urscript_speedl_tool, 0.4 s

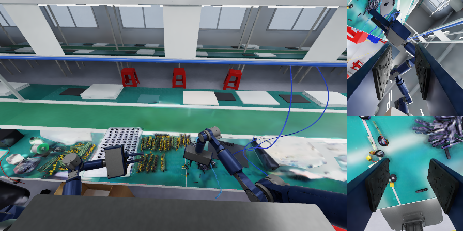R 143 756 366, 0 100 2, 94 1 -34, 45. L -171 595 336, 97 5 23, -11 -77 63, 26. Base. Camera 829, 0 66 75, 100 -1 0

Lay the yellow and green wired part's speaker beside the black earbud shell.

speedl(in_tool([-0.076, -0.063, 0.054, 0.00, -0.03, 0.08]), a=5) # right
rq_move(120) # right
speedl(in_tool([0.000, 0.000, 0.000, 0.00, 0.00, 0.00]), a=5) # left
rq_move(180) # left
set_base([0.000, 0.000, 0.000])
